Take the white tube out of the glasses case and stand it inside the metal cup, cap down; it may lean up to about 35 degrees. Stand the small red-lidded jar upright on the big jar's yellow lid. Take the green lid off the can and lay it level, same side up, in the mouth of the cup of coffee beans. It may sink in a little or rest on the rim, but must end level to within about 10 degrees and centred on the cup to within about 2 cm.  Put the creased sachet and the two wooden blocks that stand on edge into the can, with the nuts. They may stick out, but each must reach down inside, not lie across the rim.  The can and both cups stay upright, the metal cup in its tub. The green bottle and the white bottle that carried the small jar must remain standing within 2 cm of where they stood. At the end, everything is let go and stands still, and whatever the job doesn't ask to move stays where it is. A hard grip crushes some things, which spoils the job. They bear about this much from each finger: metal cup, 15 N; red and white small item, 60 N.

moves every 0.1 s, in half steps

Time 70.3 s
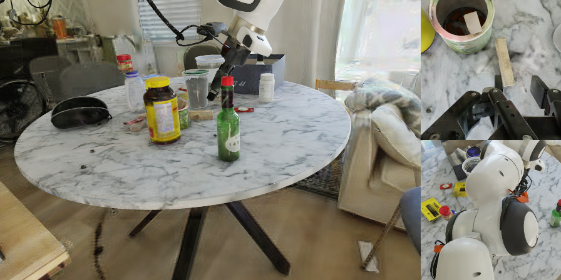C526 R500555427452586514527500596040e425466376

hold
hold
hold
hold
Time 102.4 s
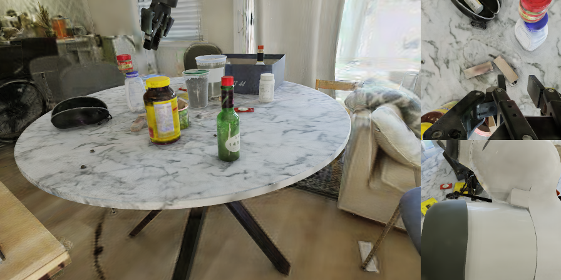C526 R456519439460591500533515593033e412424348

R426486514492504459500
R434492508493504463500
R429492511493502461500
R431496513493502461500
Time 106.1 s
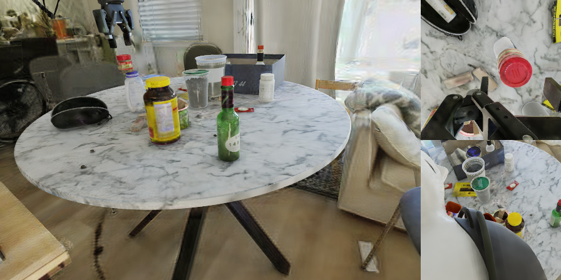C526 R432521453502600499537500593068e386410351

R498554510
R495550511
R495544511
R495534511
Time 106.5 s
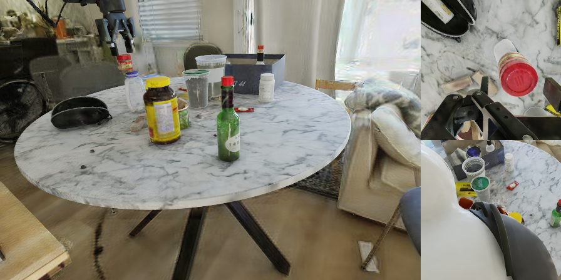C526 R432526453501600499537500593068e390411352

R498532510
R498530510
R498532510
R496534509
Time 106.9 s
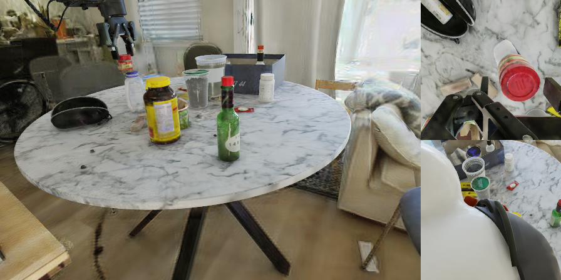C526 R432529454501600499537500593068e392412352

R496528509
R496524507
R498518508
R498516508
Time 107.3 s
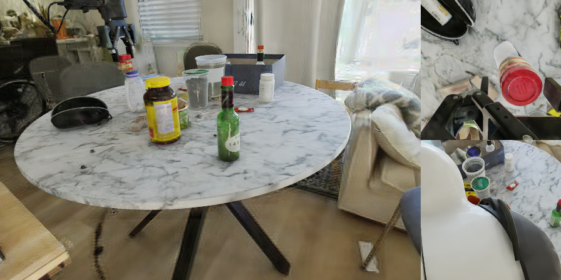C526 R431530454501600499537500593068e393413353

R498514508
R498514508
R498512508
R499508506
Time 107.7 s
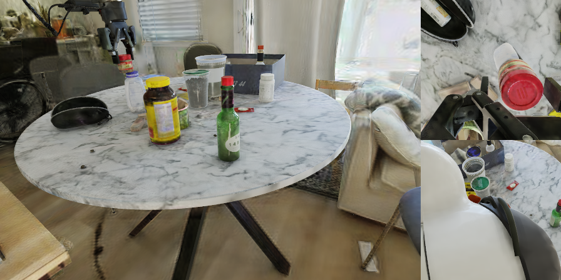C526 R431531454500600499537500593068e393413353

R501502504
R503498505
R503496503
R503496503
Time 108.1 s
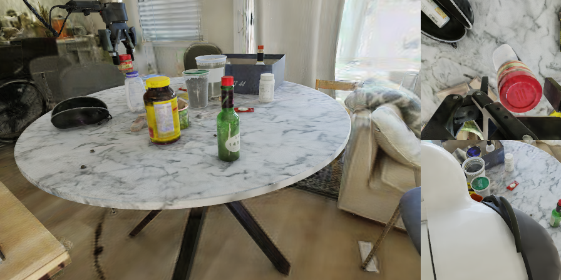C526 R431532455500600500537500593068e394414354

hold
hold
hold
hold
hold
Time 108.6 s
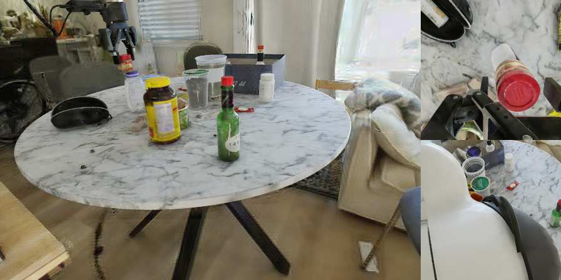C526 R431532455500600500537500593068e394414354

R499500498498500500460
R499500498498500500460
R499498498500500500460
R499498498500500500460
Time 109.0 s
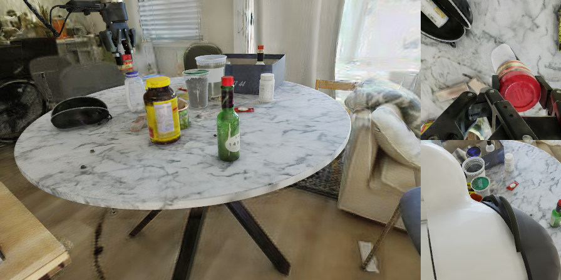C526 R431532455500600500537500593046e394414354

R499498498500500500460
R499498498500500500460
R499498498500500500460
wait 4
R499488498
R499476498
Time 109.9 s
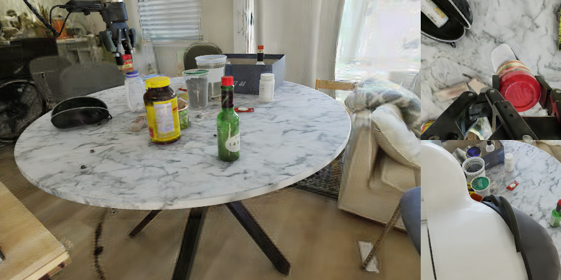C526 R431532455500600500537500593045e394414353

R511466480
R522460462500504502490
R534460439500506502490
R543464422500506502490
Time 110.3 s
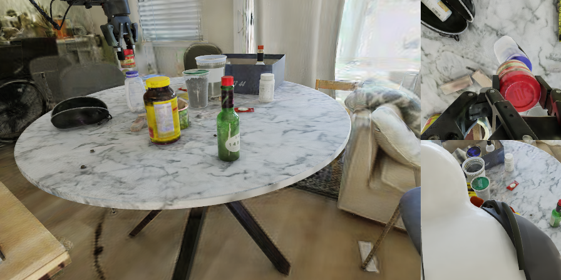C526 R435527451499600500540500592045e391412351

R541470413498506500490
R540476407499506498490
R538480407499508498490
R541482405499508498490e422474490
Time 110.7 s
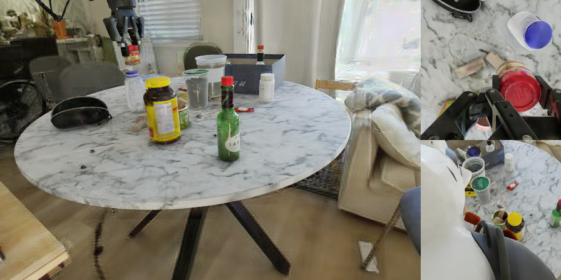C526 R443524440498600500544501590045e384408348

R529486429499504498490
R531488429499506498490
R531492425499506498490
R538490415500508498490
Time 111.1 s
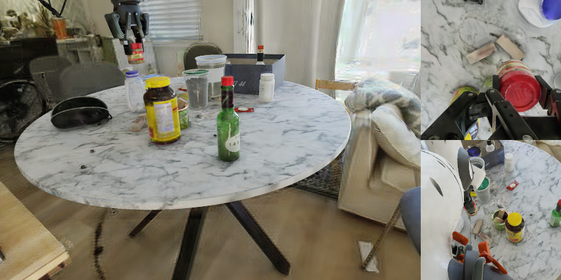C526 R448522430498600500548501588045e378406347

R530492431500506498490
R535492428499506496490
R538492425499508496490
R545494414500510498490
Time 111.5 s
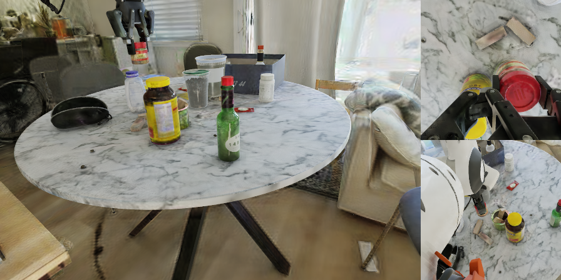C526 R454521420499600499552501585045e374405347

R536494433500506498490
R537496429500506498490
R537498427500506498490
R544498418502508499490
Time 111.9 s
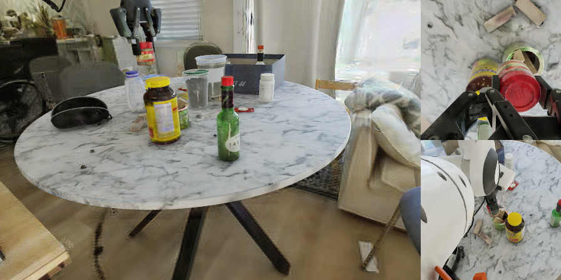C526 R459520412499600499555501583045e372405347

R533498434502506499490
R532504440
R528510447502502499490
R527512449
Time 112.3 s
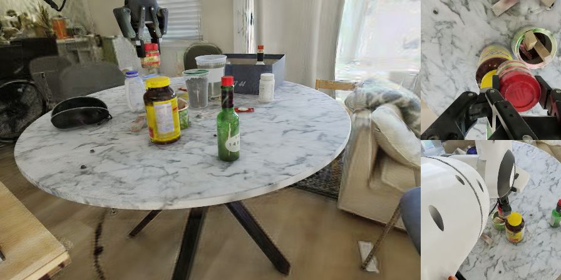C526 R465521401499600499558502581045e372405346

R528512454502502499490
R526512461
R524512469
R523514475
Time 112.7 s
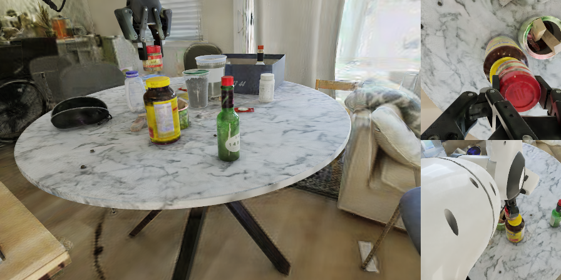C526 R467522396498600498560502580045e373405345

R519518484
R515524489
R515526491
R514526493
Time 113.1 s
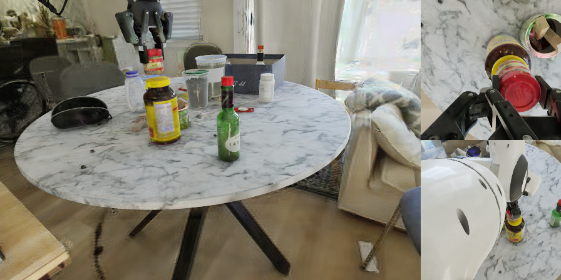C526 R468523395498600499560502580045e374405345

R514524493
R514518495
R514514495
R516512496
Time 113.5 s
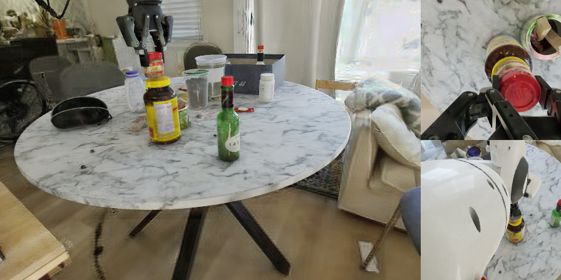C526 R468525395498600499559502581045e375405344

R516510494
R512508495
R507506496
R502504499
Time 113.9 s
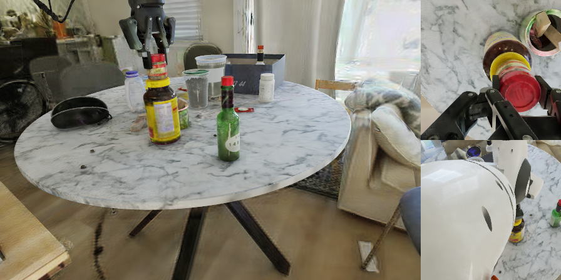C526 R469526394499600500559501581045e377405343

hold
hold
hold
R498500500500502500515
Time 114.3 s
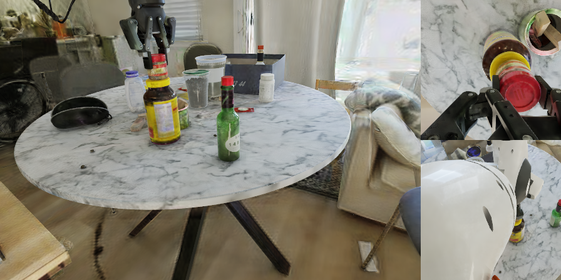C526 R470526394500600500559500581045e377405343

R498500500500502500515
R498500500500502500515
R500500500500502500509
hold
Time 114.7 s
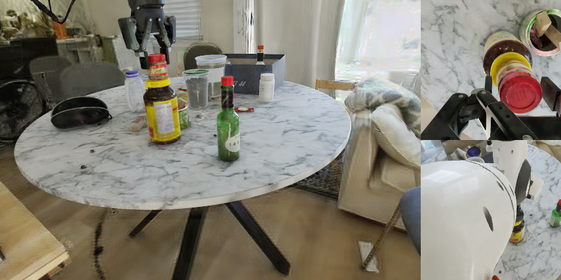C526 R469526394499600500559501581060e377405343

hold
hold
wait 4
R500486500
R500476500
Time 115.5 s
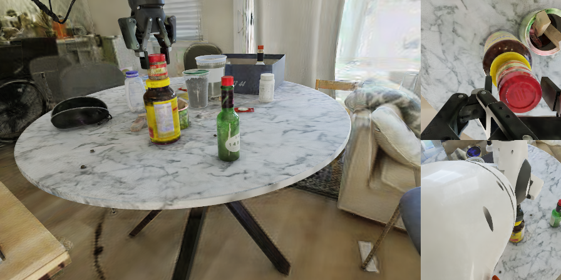C526 R470526394500600500560500580060e376405343

R500456500
R496440499
R468432510501492504500
R443430522502482509500
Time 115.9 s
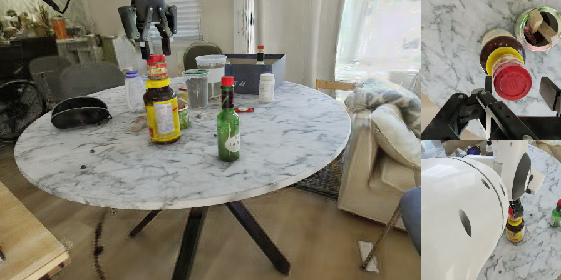C526 R470520395500600501560500580060e373405345

R417452534503474511500
R405474542503468513500
R398494542502466515500
R397510538504464517500
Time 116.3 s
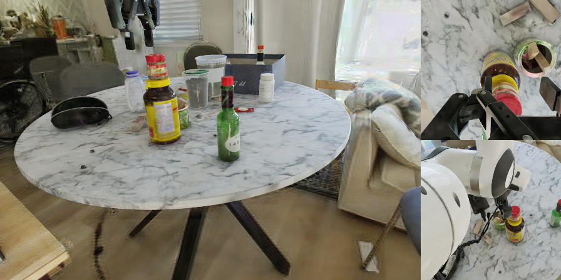C526 R459517402494600501548502588060e365404349

R398518536506462518500e453502523
R409516532506466518500e462502521
R409520532504464517500
R409522532504462517500
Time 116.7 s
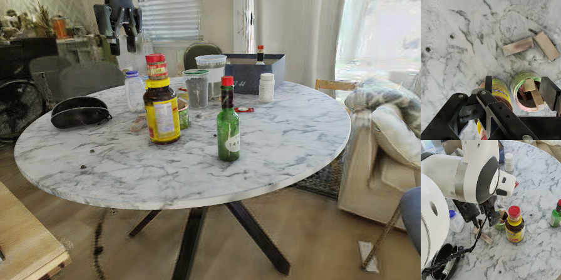C526 R446520408486599501532503595060e362405350

R421520527502466517500
R418524531501466519500
R412526535503462521500
R421526533503466519500
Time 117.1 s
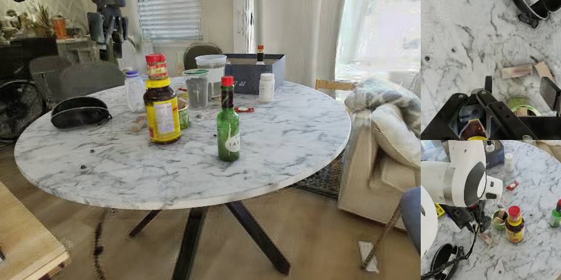C526 R436524413481598498516505599060e362405351

R418530537503464521500
R416534536502462523500
R424532532500466523500
R424536532498464522500
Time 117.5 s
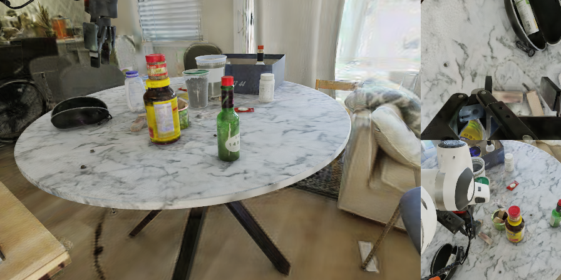C526 R426528418474596494500506600060e367405350

R421540535498462524500
R425536534498464522500
R423538542498466522500
R423540544496468522500e638536476
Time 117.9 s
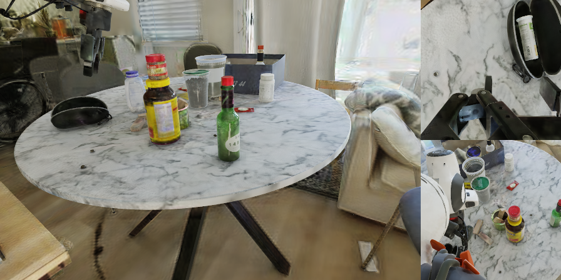C526 R416534422470594487481508598060e377406348

R423542544495470521500e640544484
R437530537497480520500
R446528534497486518500
R454524525498490516500
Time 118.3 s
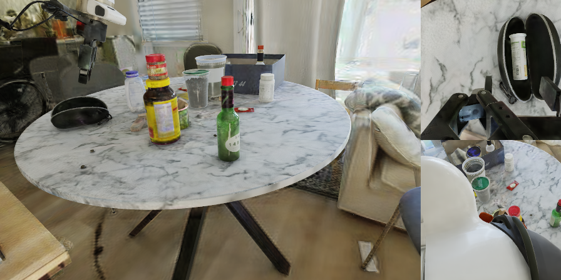C526 R408540427466592482470507595060e391411347

R460524521497492512500
R463522517496492509500
R469520515496494507500
R474516514496494507500
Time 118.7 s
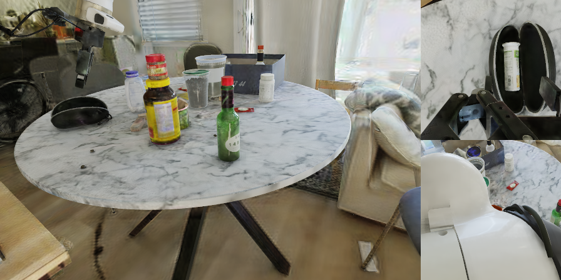C526 R403543429464591480466507594060e396413348

R478514513497494505500
R481514512497496505500
R481514510497496505500
R481514510497496503500
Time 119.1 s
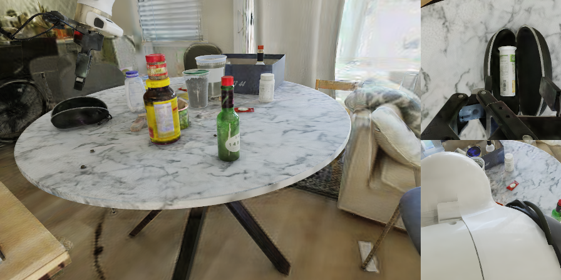C526 R401545430463590479464507593060e399415349

R486510507
R490506506
R495504505
R495502505
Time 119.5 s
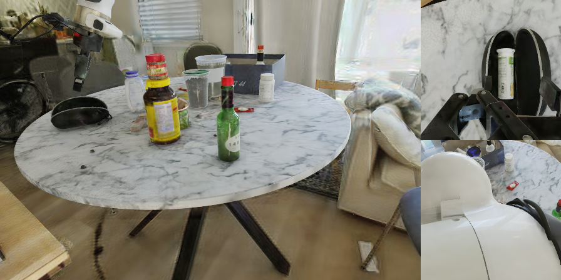C526 R400545431462590479463507593060e400416350

R495502503
R495502503
hold
hold
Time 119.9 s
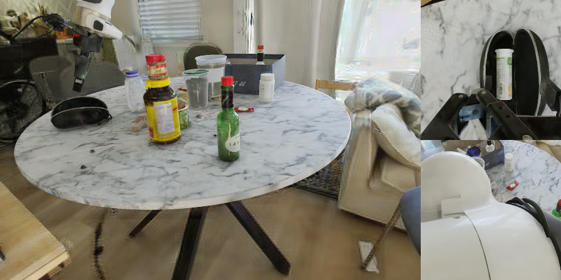C526 R399546431462590478463507593060e400416350

hold
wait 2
R500498498
R499498496
R499498498
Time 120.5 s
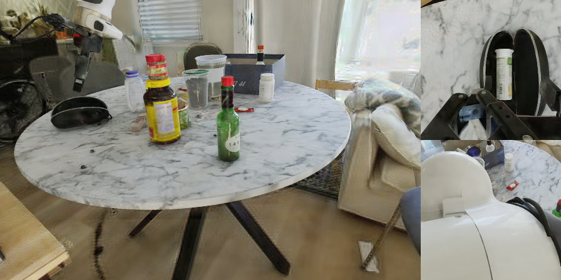C526 R399546431462590478463507593060e401417350

R500498498498500500467
R500498500500500500467
R500498500500500500470
R500500500500500500480
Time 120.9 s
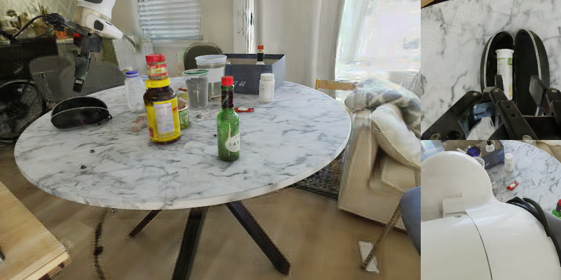C526 R399546431462590478463507593033e401417350

R500500500500500500490
hold
hold
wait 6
R499522498
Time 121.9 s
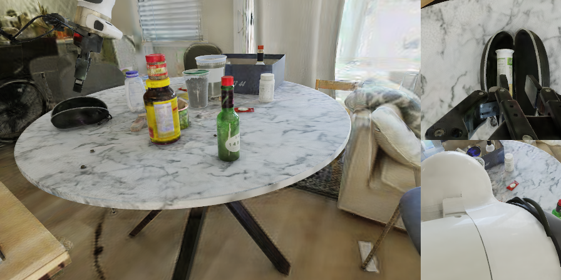C526 R399546431462590478463508593028e401417351

R499542498
R498544500
R495550505
R496548507
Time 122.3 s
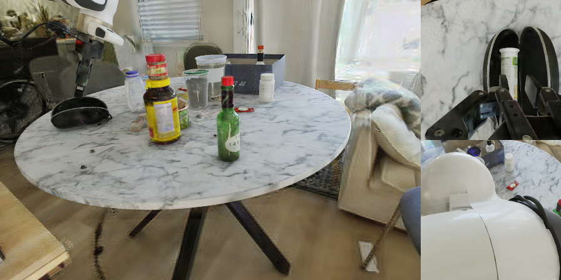C526 R399551430462589476462509592028e404419352

R498546510
R498540510
R498534510
R499526510
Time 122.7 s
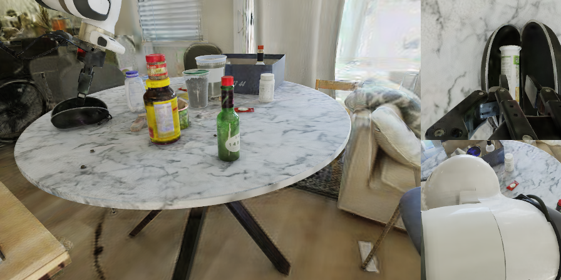C526 R399556429462589475462509592028e407422353

R501522511
R501522511
R501524511
R501522511
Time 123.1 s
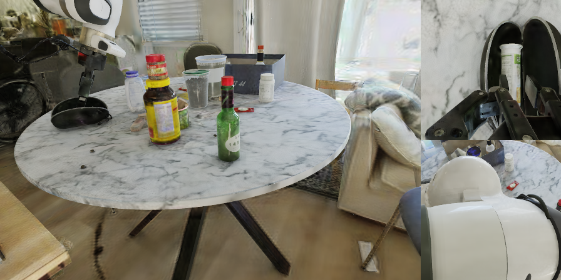C526 R399558429462589475462509592028e408423354

R501518511
R501512511
R501508513
R503506513
